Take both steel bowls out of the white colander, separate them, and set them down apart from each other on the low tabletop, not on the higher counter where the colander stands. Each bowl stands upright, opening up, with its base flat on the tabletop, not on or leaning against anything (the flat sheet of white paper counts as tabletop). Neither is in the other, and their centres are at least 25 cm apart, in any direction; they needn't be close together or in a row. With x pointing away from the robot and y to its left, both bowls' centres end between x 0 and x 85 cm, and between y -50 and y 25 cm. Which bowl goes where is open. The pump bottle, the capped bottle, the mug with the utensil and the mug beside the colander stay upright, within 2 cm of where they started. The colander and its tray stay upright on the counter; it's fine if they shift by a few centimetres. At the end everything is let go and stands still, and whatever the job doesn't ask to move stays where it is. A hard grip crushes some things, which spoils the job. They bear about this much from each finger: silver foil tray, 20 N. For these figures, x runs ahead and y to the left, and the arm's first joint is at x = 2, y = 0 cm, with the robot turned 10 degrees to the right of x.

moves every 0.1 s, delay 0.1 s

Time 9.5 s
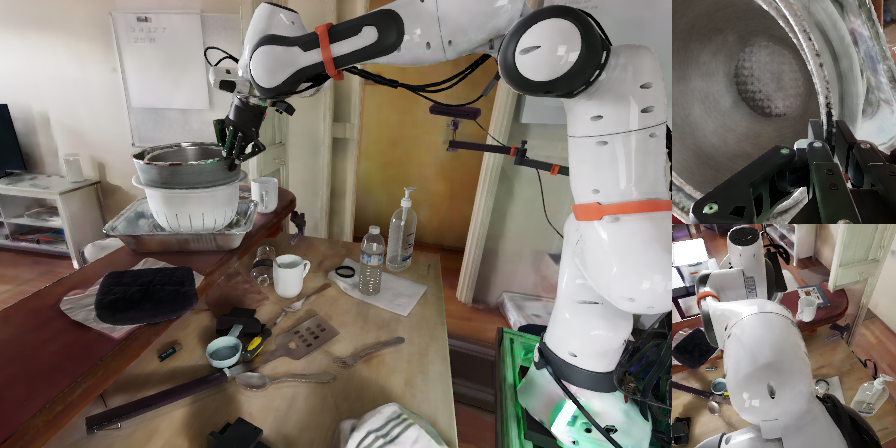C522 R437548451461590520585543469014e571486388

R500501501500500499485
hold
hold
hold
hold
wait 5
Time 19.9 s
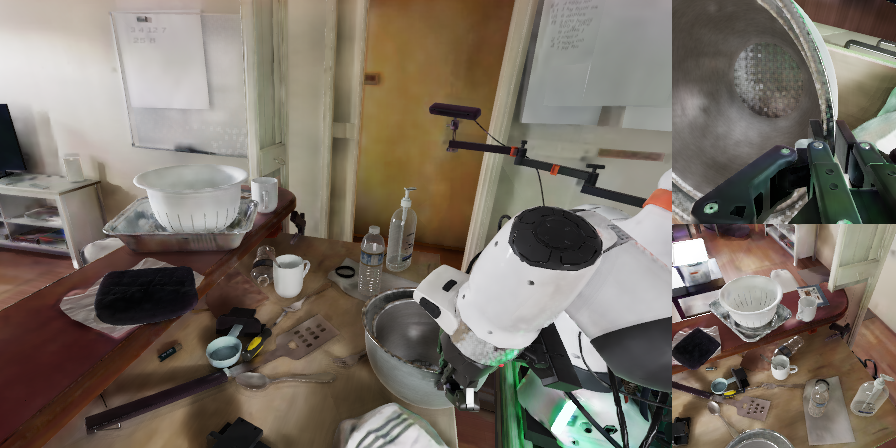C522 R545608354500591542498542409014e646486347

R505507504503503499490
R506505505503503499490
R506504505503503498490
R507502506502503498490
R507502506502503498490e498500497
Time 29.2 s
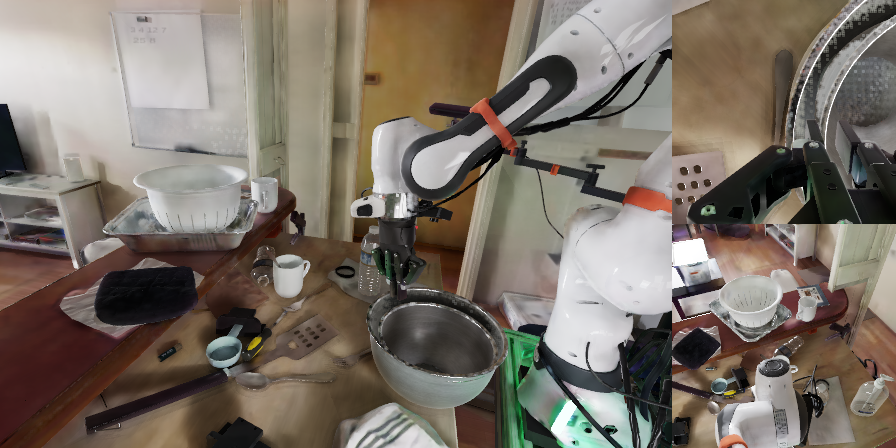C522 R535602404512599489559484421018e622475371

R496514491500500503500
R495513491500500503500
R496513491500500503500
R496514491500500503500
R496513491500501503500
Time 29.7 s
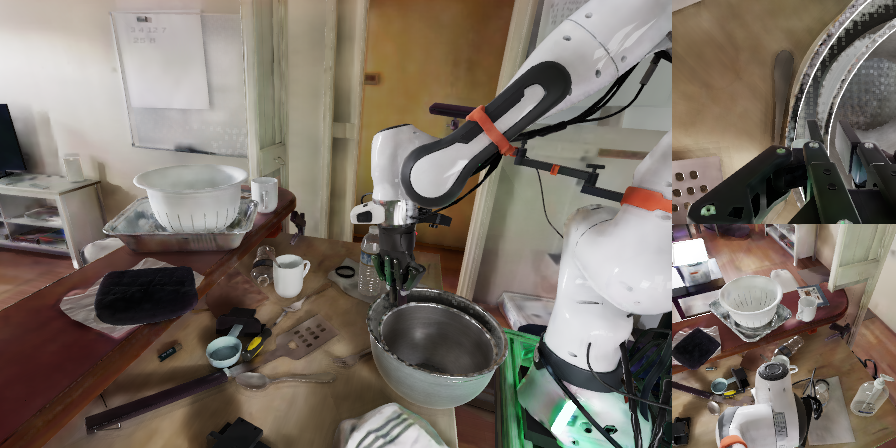C522 R535605403512599489559484421018e620474372

R497513491500501503500
R497513490501500503500
R497510491501500503500
R496508491501500503500
R496506492500501503500
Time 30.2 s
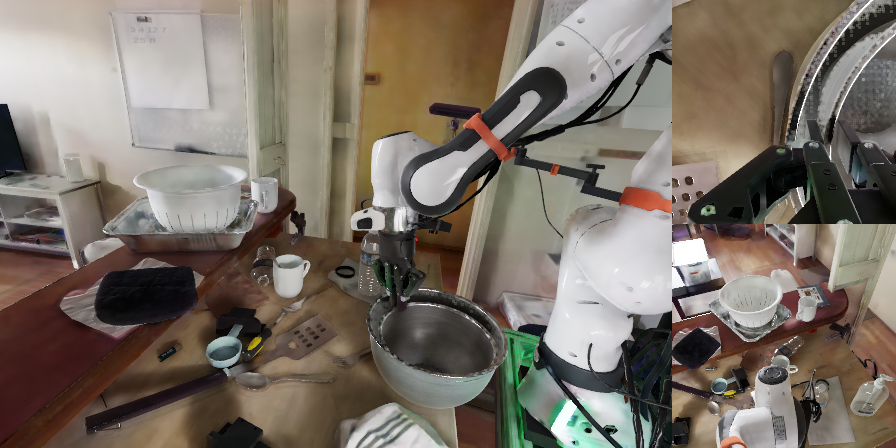C522 R536608403512599489559484421018e619474373

R496505493500501504500
R496505493500501504500
R496505493500501503500
R498503493
R499502495
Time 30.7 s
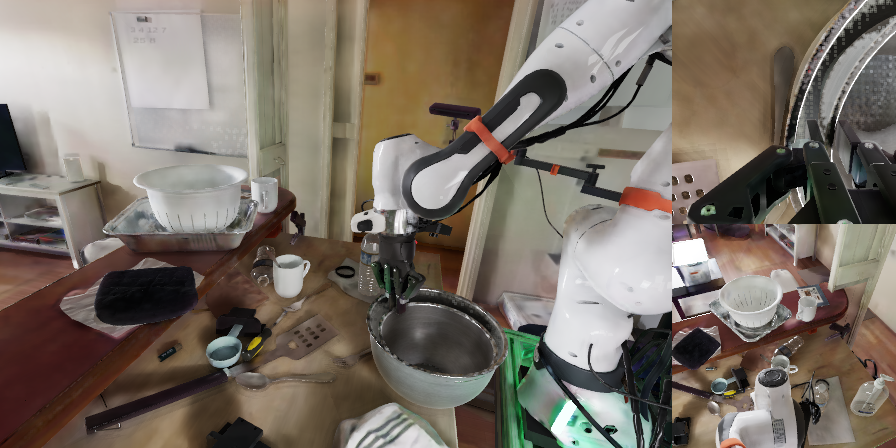C522 R535609402510599489559485421018e618474373

R499500497
hold
hold
hold
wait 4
R500499500501500500481
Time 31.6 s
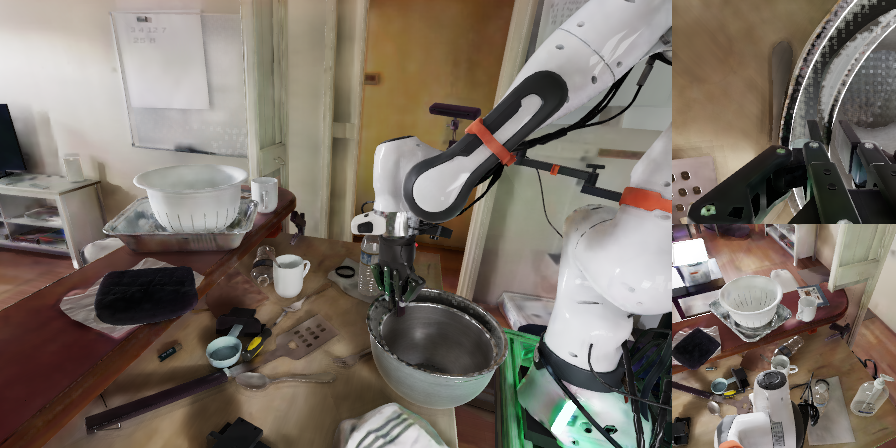C522 R535609401509599489559486421018e618474373

R501499500501500500481
R501500500501500500484
R501500501500500500491
R501500501500500500491
R501500501500500500491
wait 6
R501497501
R501494502
R501486503499500499491
R501479504498500498491
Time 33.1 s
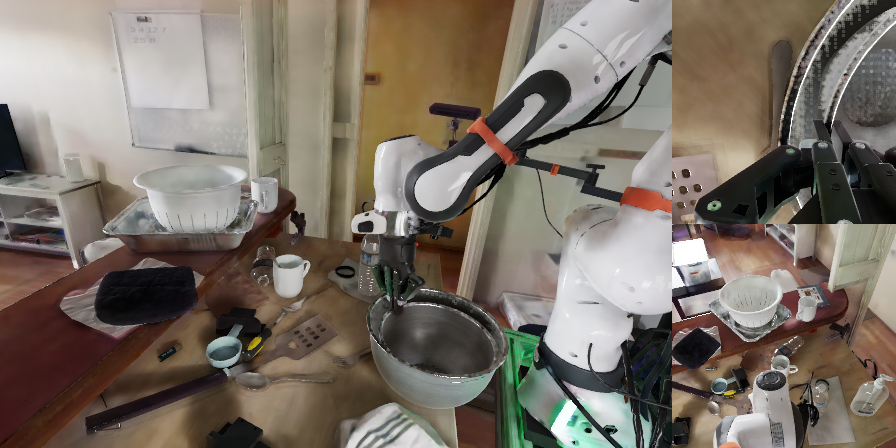C522 R535609400508599489559486421009e620474372

R501467505496500497491
R500457507496500496491
R499449508497499497491
R498445509498499498491
R499447509
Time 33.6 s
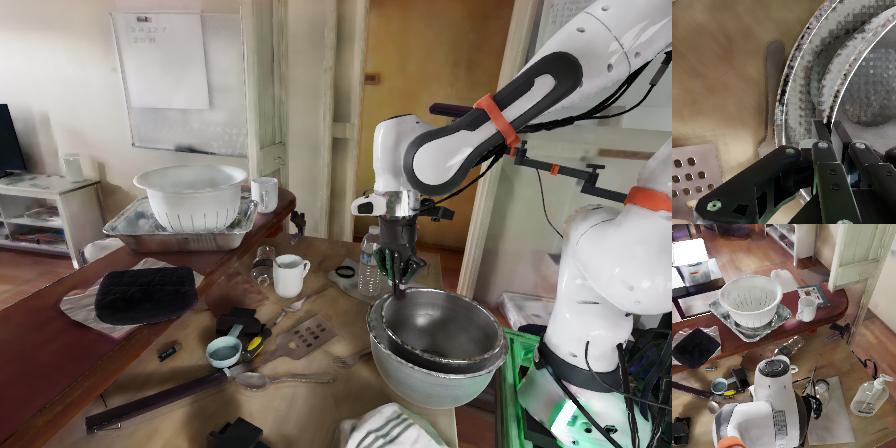C522 R535598401510599486558483420009e625475371

R500450509
R501465507
R502478506499498497491
R502489505499498497491
R502494505500499497491
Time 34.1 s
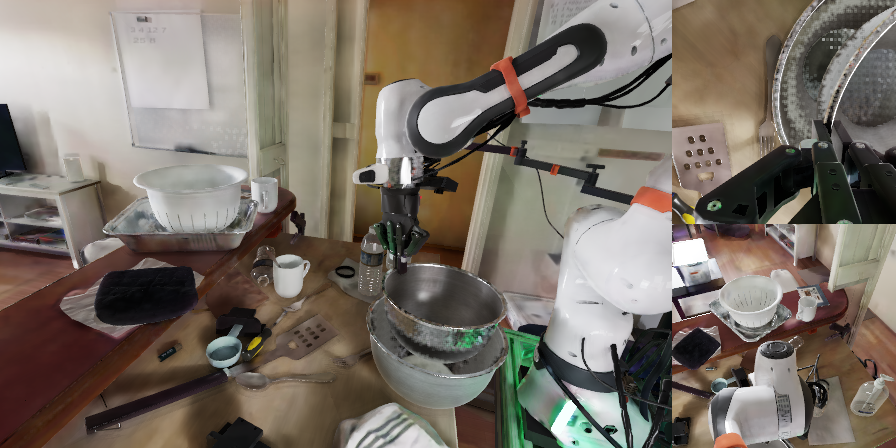C522 R534586402509599485558483420009e631477368

R502495506500499497491
R502495506500499497491
R501495506
R499496505
R498499503
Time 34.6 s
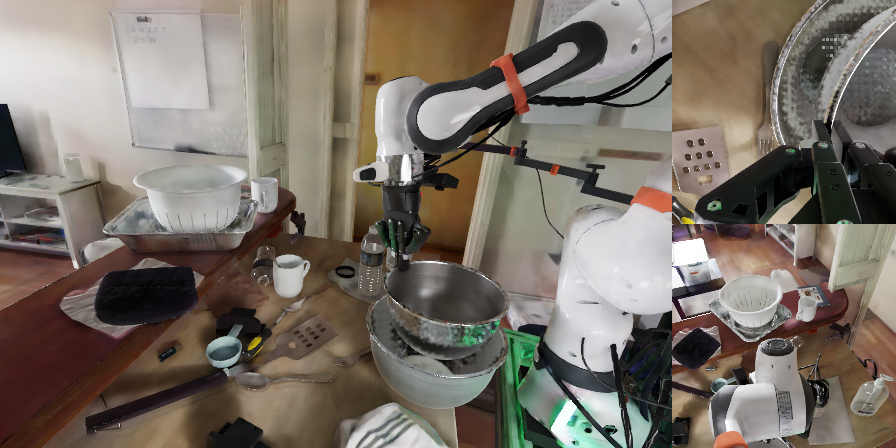C522 R535584403511598485558482421009e631476368

R498501502
R499502501
R499502500
hold
hold
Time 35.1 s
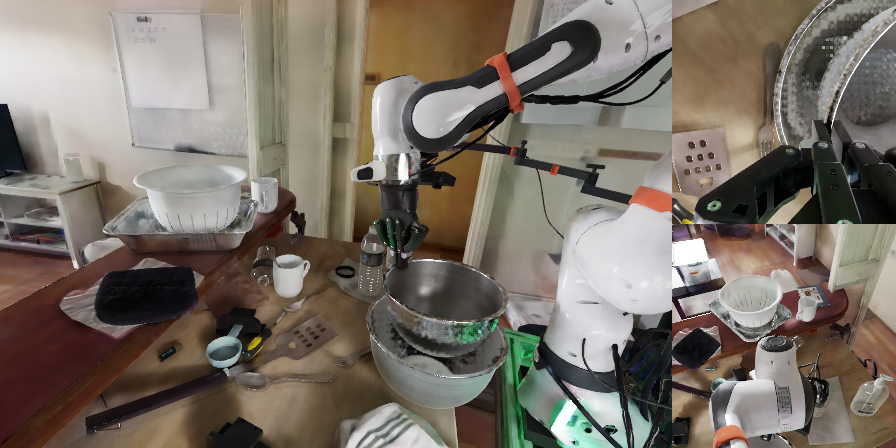C522 R535584404512598485558481421009e630476369

hold
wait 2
R500487500
R501474501
R499457505500496501491
R499444508501492502491
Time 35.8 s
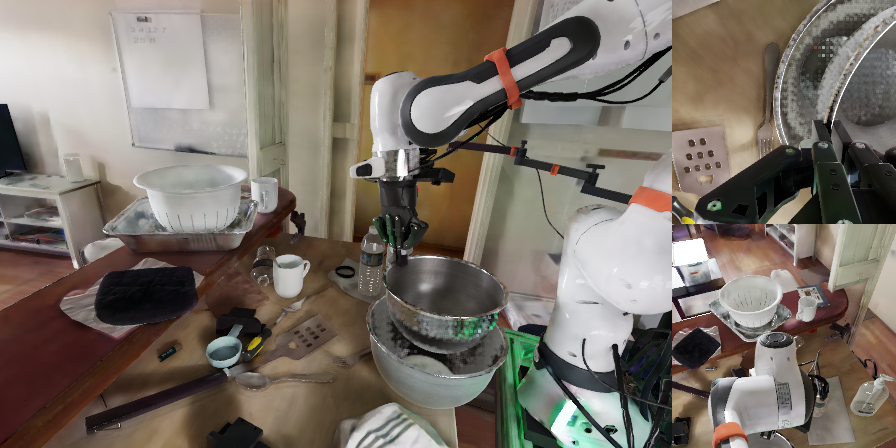C522 R534581404513598485559480421009e630476369

R497446514502485503491
R496452519502479503491
R497468522501476503491
R496481523500474502491
R496492522500474501491
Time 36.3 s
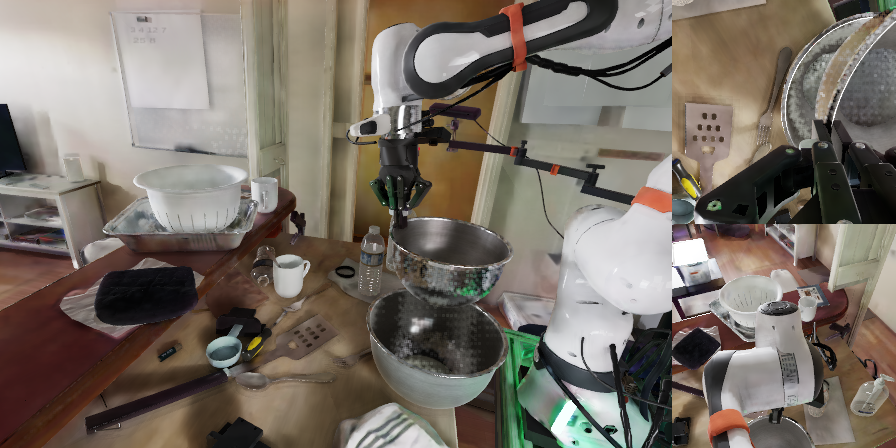C522 R533564411512599490575484436009e632477368

R496498522500473500491
R496501521500473500491
R496502521500472500491
R498502521500472501491
R499502521500472501491
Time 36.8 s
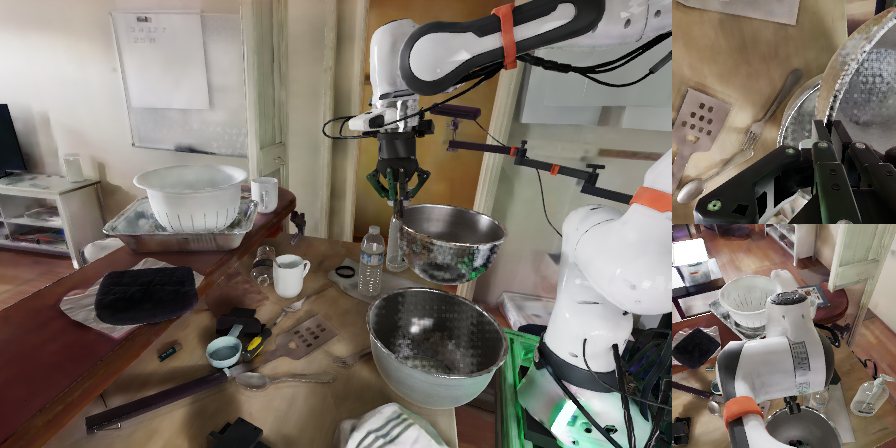C522 R534562420514599494592485464009e631476371

R500502521500473501491
R500503520501473501491
R501503520501472501491
R501504520501472501491
R503509520500472502491
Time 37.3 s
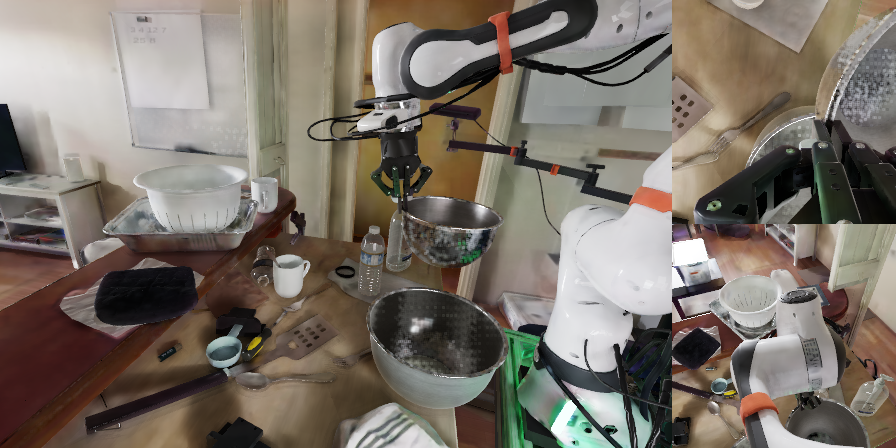C522 R538563429516599499599484498009e631476373

R504514520500472503491
R504527518501476503491
R504539515501479503491
R503544510501483503491
R500549506501488502491
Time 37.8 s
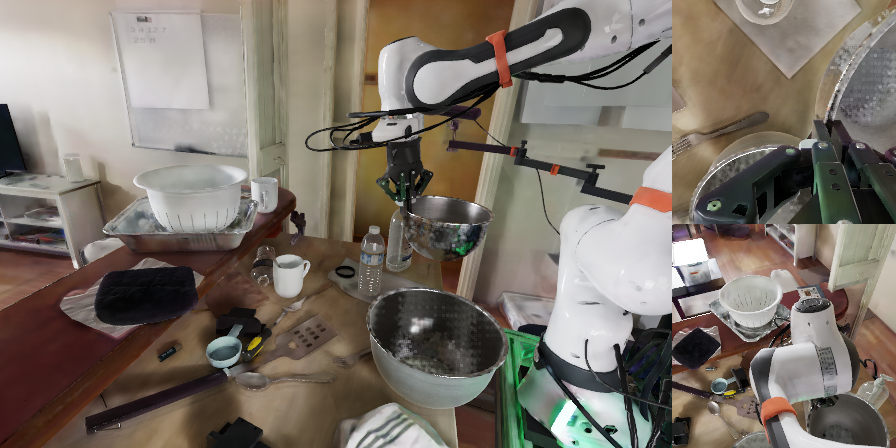C522 R542569438516599503595484527009e631476375

R497551503501492502491
R495553502501495502491
R493541500501497502491
R493542499501498502491
R493543498501498503491
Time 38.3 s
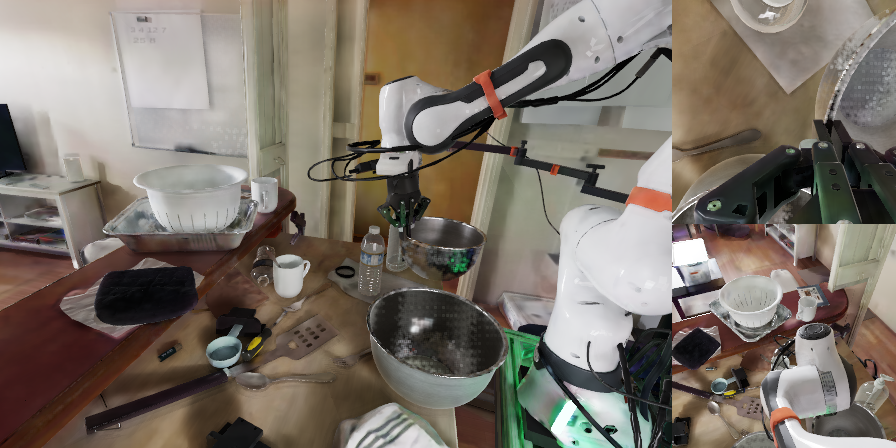C522 R543585440516599504593484533009e627476378

R493545498501498503491
R495540497
R495536497
R494530497
R494526497
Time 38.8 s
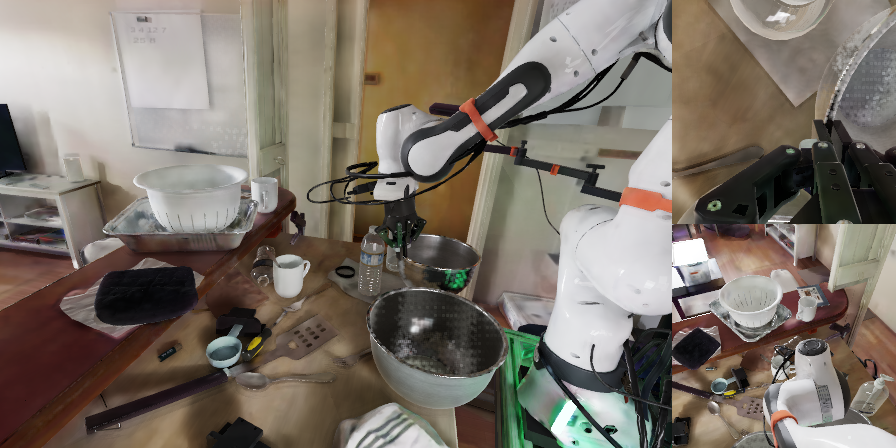C522 R543598441515599504593484534009e620475380

R495522496
R495519496
R495517496
R495516496
R495515495
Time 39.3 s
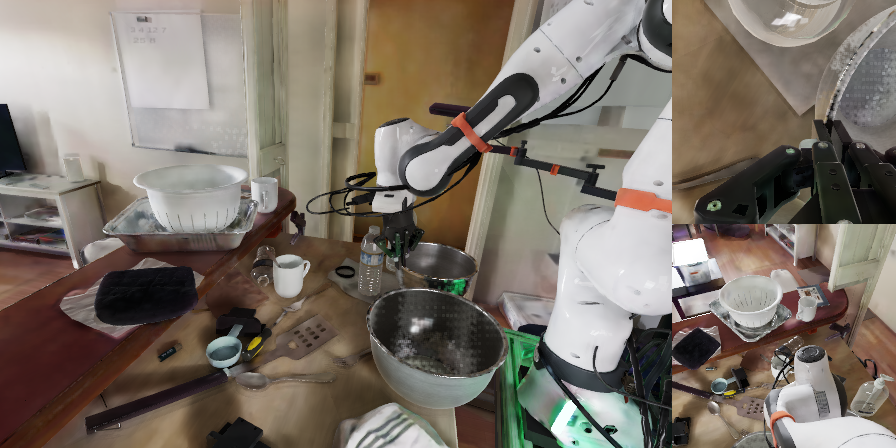C522 R543604441516599504593484534009e615474381

R495515495
R495513495
R495510495
R495507494
R494506494500499503491
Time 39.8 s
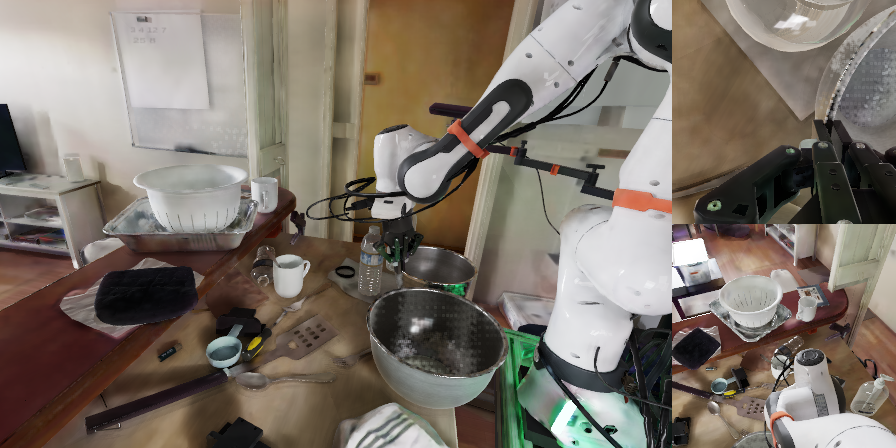C522 R543607441516599504593483534009e613474382

R494505494500499503491
R496504494
R498503495
R499501497
R499501497
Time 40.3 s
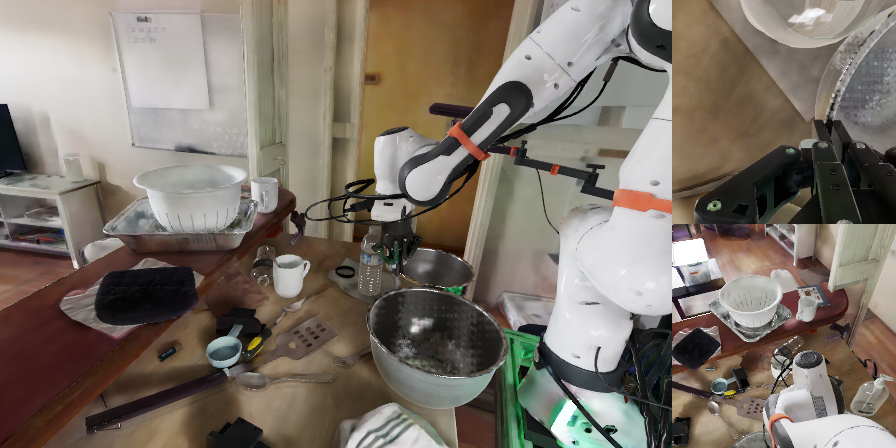C522 R542609440514599505592485535009e613474382

R499501497
R499501498
R500500498
hold
hold
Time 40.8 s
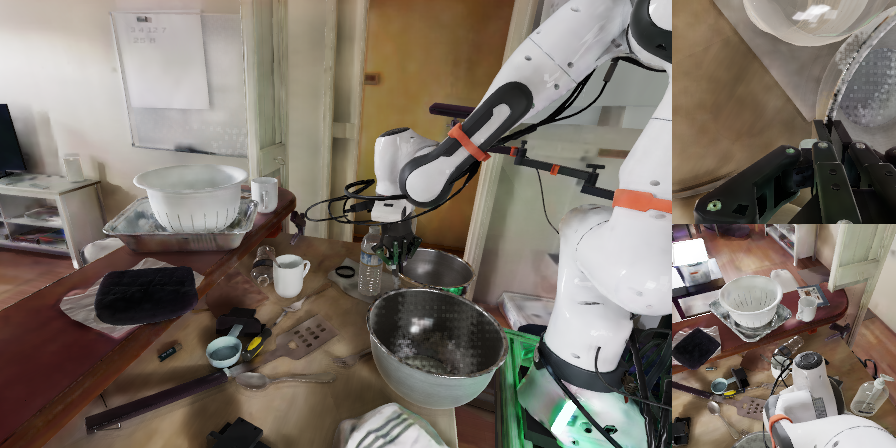C522 R542609440514599505592486535009e613475382

R500499499500501500540
R500499499500501500540
R500499499500501500540
R500499499500501500532
R500499500500501500523
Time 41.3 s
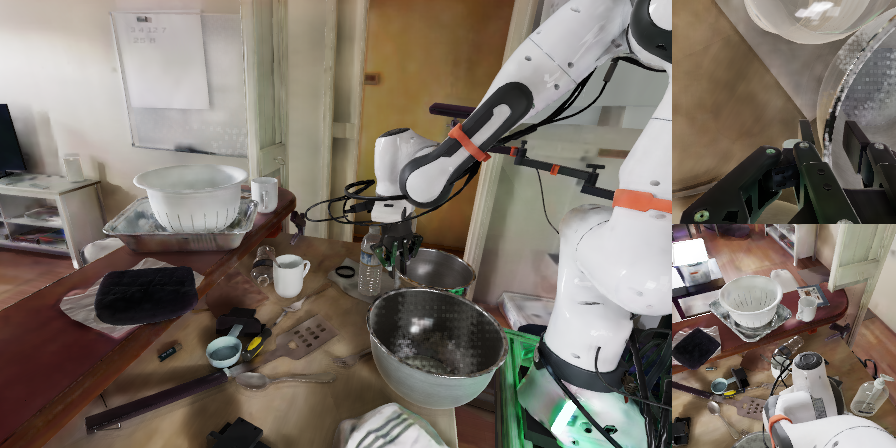C522 R542609440514599505592486535033e613475382

R500499500500501500514
hold
hold
hold
hold
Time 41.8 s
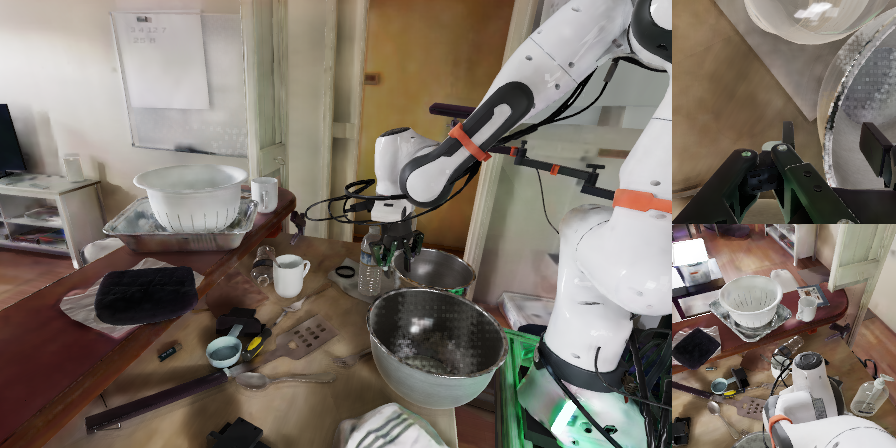C522 R542609440513599505593486535052e613475382

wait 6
R499489499
R498477499
R497461499
R495448499
R496439500
R498435500
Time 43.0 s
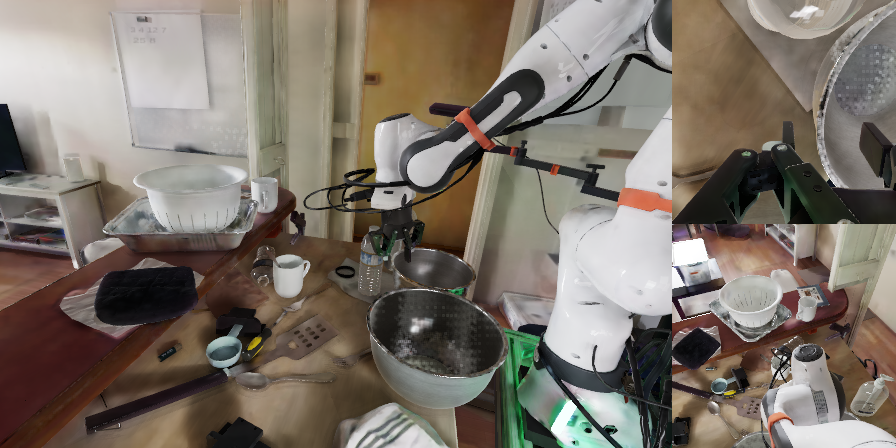C522 R541600439513599504593486535052e619475380

R500439500
R501445501
R501464501
R501480502
R501492502
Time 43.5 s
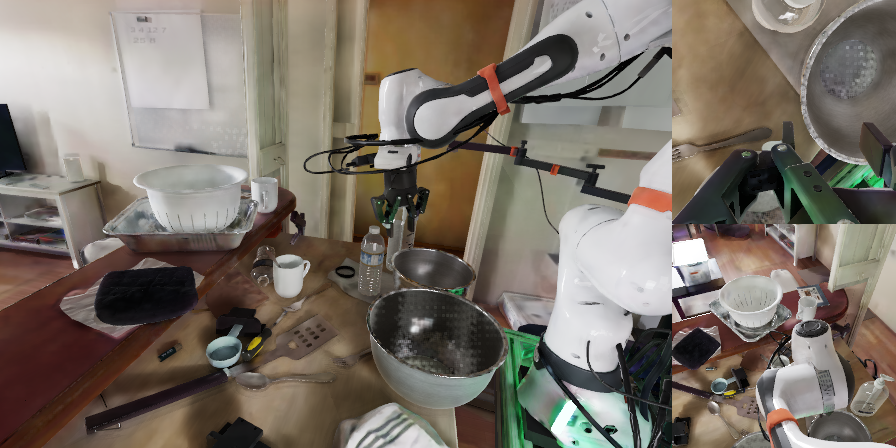C522 R540580439512599505593487535052e630476377

R501498503
R500499503
R500499503
R499499504
R499500503
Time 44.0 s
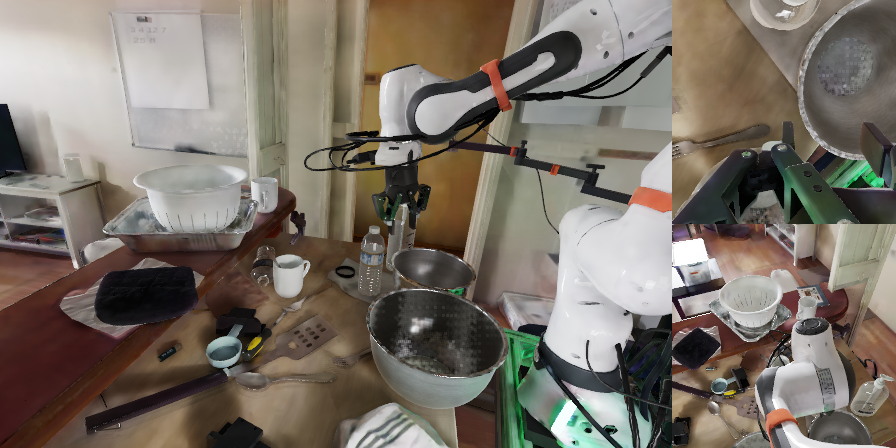C522 R541579438513599505593487534052e630476377

R499501503
R499501502
hold
hold
hold
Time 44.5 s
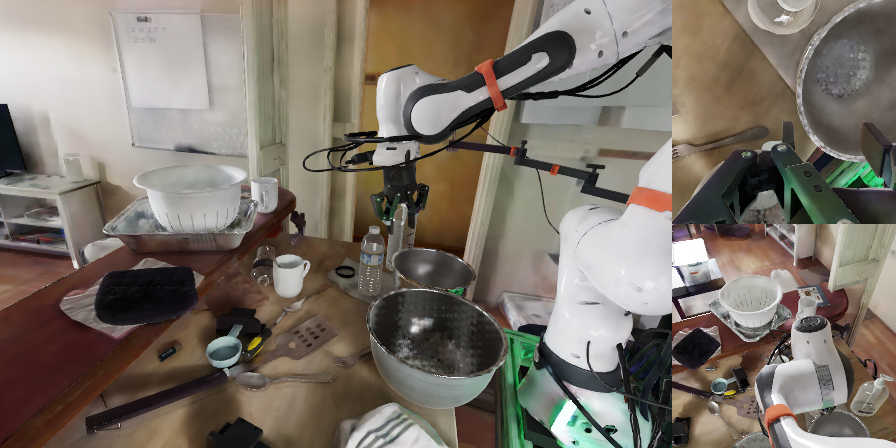C522 R540579439514599505593485534052e628476377

hold
hold
hold
hold
hold
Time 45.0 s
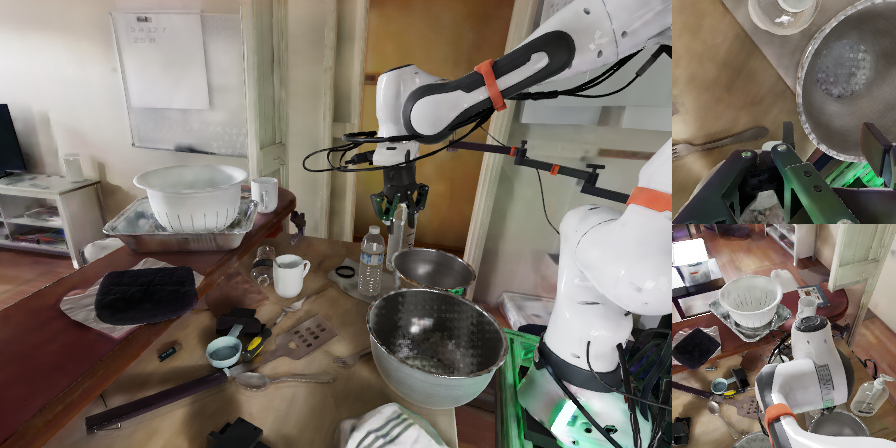C522 R540579439514599505593485535052e628476377

hold
hold
hold
hold
hold
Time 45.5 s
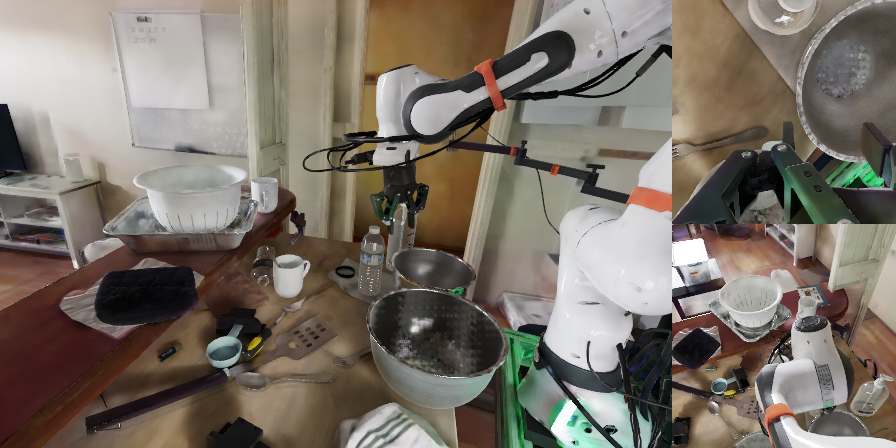C522 R540579439514599505593485535052e628476377

hold
hold
hold
hold
hold
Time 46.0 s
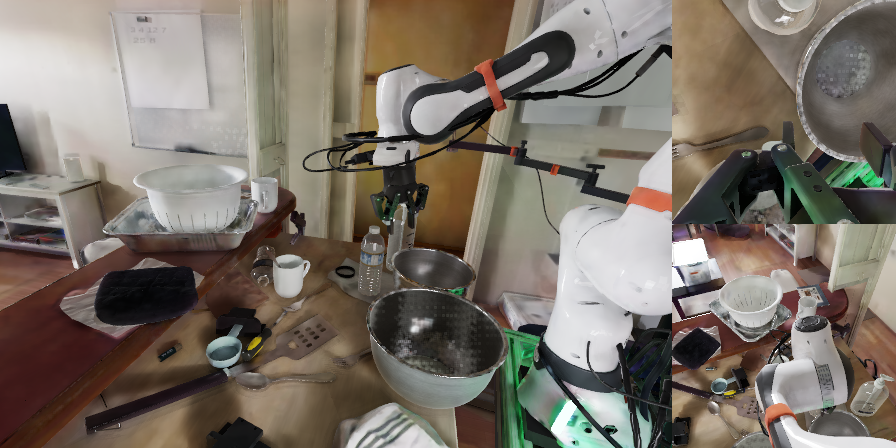C522 R540579439514599505593485535052e628476377

done
